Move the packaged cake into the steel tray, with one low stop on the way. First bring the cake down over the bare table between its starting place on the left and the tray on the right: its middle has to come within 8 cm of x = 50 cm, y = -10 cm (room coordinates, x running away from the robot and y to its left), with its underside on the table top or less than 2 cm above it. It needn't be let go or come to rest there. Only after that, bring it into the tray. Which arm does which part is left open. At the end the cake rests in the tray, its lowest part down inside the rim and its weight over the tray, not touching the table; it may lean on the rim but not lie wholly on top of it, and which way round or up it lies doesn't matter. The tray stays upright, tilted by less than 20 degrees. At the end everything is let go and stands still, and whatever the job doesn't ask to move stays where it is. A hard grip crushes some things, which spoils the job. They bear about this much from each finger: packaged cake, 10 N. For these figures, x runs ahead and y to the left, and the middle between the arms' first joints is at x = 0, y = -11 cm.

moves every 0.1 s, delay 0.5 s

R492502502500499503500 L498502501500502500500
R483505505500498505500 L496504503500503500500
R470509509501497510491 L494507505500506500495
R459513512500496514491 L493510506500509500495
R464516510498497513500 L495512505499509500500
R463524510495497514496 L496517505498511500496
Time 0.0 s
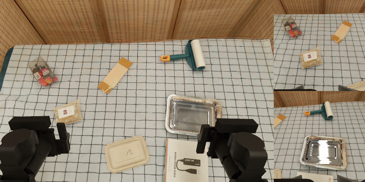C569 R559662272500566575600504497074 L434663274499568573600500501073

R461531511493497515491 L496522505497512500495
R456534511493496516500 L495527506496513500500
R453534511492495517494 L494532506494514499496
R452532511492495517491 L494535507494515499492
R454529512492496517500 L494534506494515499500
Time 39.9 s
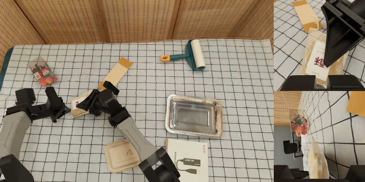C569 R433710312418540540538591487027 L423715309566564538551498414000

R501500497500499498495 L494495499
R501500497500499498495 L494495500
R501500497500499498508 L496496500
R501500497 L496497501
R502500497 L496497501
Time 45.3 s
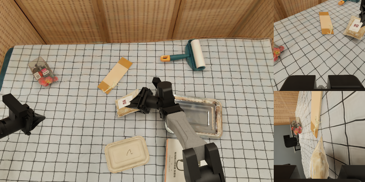C569 R487707312414540531538592486023 L407689294552561559577494437000

R501512503504497504500 L494493496502494502500
R502511504503497504500 L494493497502495503500
R502507503503497503500 L495494498502495503500
R501504504504498503500 L496494499502496503500
R501502504504498503500 L497495499502496503500
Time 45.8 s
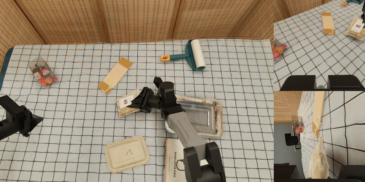C569 R488708312413538531537592490023 L406687293550562561580494440000

R500502504504498503500 L497496499502497502500
R500502504503498503500 L497496499502497502500
R500502504503498503500 L497495499502497502500
R501502504503498503500 L497495499502497502500
R501502504503498503500 L498495499502497502500
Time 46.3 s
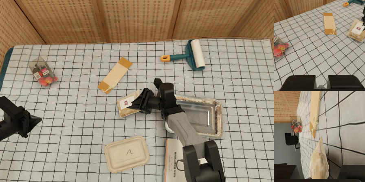C569 R488710312413538531537592490023 L405687292549562562581495441000

R500502504503498503500 L498495499502497502500
R501502504503498503500 L498495499502497502500
R500502504503498503500 L498495499502497502500
R501502504503498503500 L498495499502497502500
R500502504503498503500 L497496500502497502500
R500502504503498503500 L497497501501498502500
R500502504503498503500 L498500501
R500502504503498503500 L499501500
R500502504503498503500
R501502504503498503500
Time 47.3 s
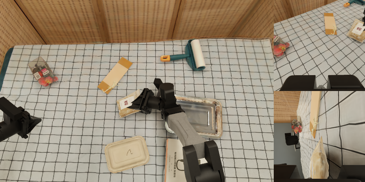C569 R488710312413538531537592490023 L405686292547561563582496443000

R501501503502499502500
R500500503
R500500503
R500500503
R500500503
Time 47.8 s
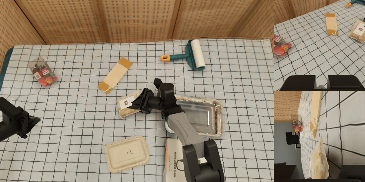C569 R488711312411536530535593492023 L404686292546561564583497444000

R500500503
R500500503
R500500503
R500500503
R500490503
R501481503
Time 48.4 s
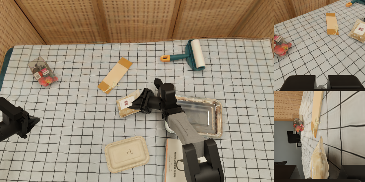C569 R488711312411534530534594494023 L404686292546562564583497444000

R505464502
R510447501500502499500
R524430499500504498500
R521433500502503499500
R528425499505504498500
R532438495504505498500
R537449490501505497500
R542457488500505497500
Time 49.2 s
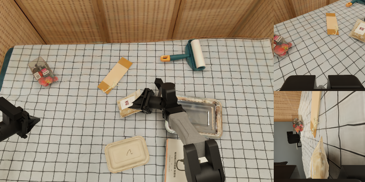C569 R491708311412537529535593488023 L404686292546562564583497444000

R530470486499503497500
R529479483497503497500
R530483480497503497500
R536482478497503497500
R528479482499502498500
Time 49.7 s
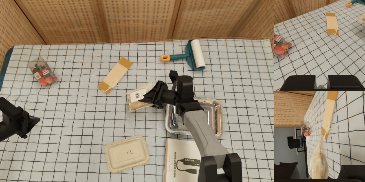C569 R505690314415537538536593490023 L404686292546562564583497444000

R532478484501503498500
R532480482501503498500
R536482479500503498500
R526482482
R528484482500502498500
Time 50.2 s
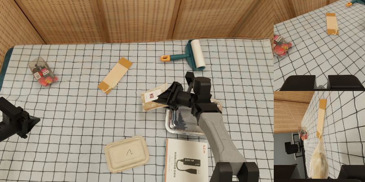C569 R519690312420542542539591483023 L404686292546562564583497444000

R528486481500502498500
R533488479499503498500
R537492480499503498500
R538495481500504498500
R532497481500503498500
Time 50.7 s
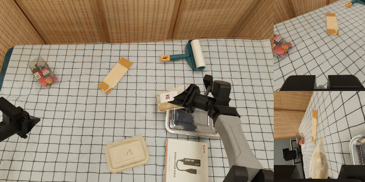C569 R534690311424545548540589480023 L404686292546562564583497444000

R526505482499502499500
R522509483499501499500
R516510485
R511516486498500500500
R505520487497499501500
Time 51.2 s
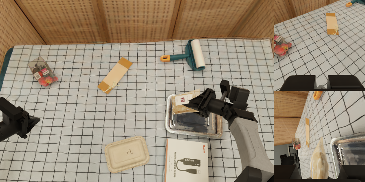C569 R552694307430548553541587475023 L404686292546562564583497444000

R501522488496499502500
R501520491
R500514494
R500510496
R499508496
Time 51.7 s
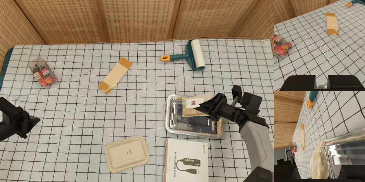C569 R560698305433550556543587474023 L404686292546562564583497444000

R498508496
R498509496
R498509496
R498506495
R498503495
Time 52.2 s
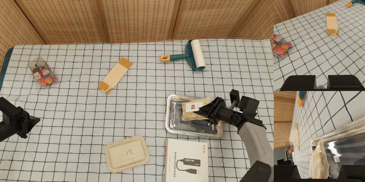C569 R561705304433551554542586472022 L404686292546562564583497444000

R498500495
R498500496
R497500496
R497500495
R497499495
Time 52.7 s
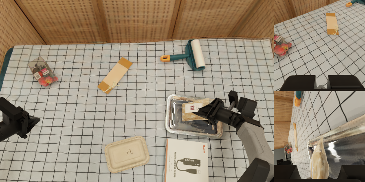C569 R561708304433551554542586472022 L404686292546562564583497444000

R497499495
R497500495
R497500495
R497500495
R497500495
R497499495
R497499496
R498499497
R499499498
R499498498
R499499498
R499499498
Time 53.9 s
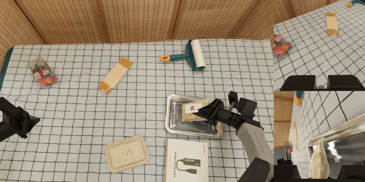C569 R561708303432550554542587472022 L404686292546562564583497444000

R499498498
R499498498
R499499498
R499499498
R499499498
R499499498
R499498498
R499498499
R499498499
R500498499
R498496500500500499516
R496494501500500499516
R496493501499500497521
R495493502497500495509
R501495498494501492509
R507497494492501489500
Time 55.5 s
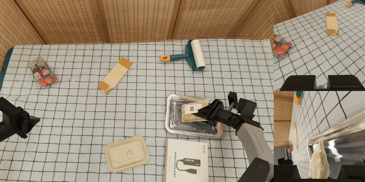C569 R560708303432550554541587472029 L404686292546562564583497444000

R513496491491501486500
R517495489491500485500
R520493486491500485500
R523491484492500485500
R524487484493501486500
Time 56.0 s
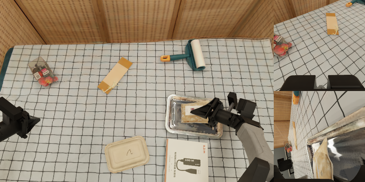C569 R561710302433553552543585469051 L404686292546562564583497444000

R524483484493501487500
R520472488496500489500
R518462489498500491500
R516449491500500492500
R515440491501500493500
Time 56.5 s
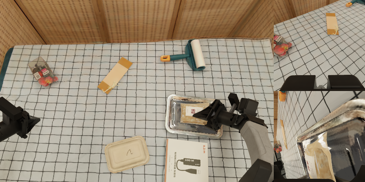C569 R565712297438565545552576462051 L404686292546562564583497444000

R513435491501500493500
R511434489500500494500
R508441487498500495500
R506449486497500496500
R502464485497500496500
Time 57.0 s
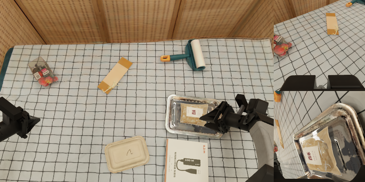C569 R571704294441569543555573459051 L404686292546562564583497444000

R500475486497500496500
R499482488497500496500
R501483491498500496500
R502483493500501495500
R502483495500501495500
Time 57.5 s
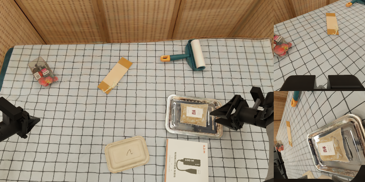C569 R575687294442569544557573461051 L404686292546562564583497444000

R503483495501501494500
R503483495501501494500
R503483495501501494500
R503483495501501494500
R503483495501501494500
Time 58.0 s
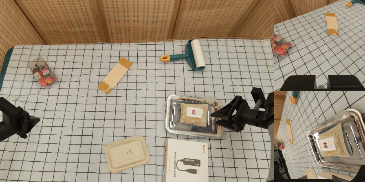C569 R574687292441569542556572459051 L404686292546562564583497444000

R502485496500501495500
R501490497500500497500
R501497499
hold
hold
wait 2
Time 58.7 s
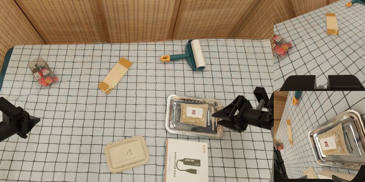C569 R575682291445571544559571460051 L404686292546562564583497444000

hold
hold
R500502501
R500503500
R500503500
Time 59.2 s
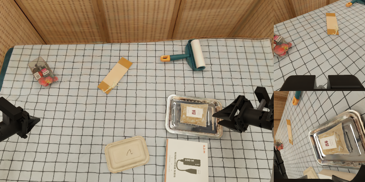C569 R575682291445571543559570460051 L404686292546562564583497444000

R500503500
R500503500
R500503500
R500503501
R500503501
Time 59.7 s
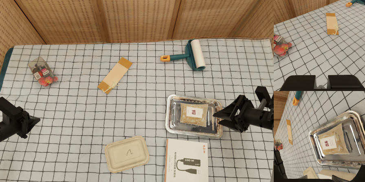C569 R575682291445571544559570460051 L404686292546562564583497444000

R500503501
R500503500
R500504500
R500503500
R500504500
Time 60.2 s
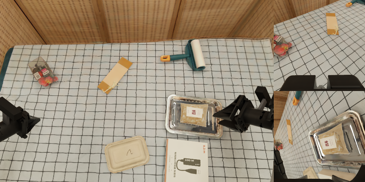C569 R575682291445571543559570460051 L404686292546562564583497444000

R500503500
R500504500
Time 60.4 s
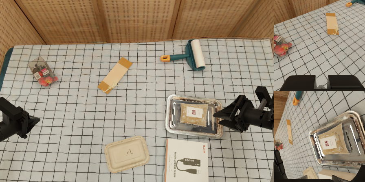C569 R575682291445571544559570460051 L404686292546562564583497444000

done
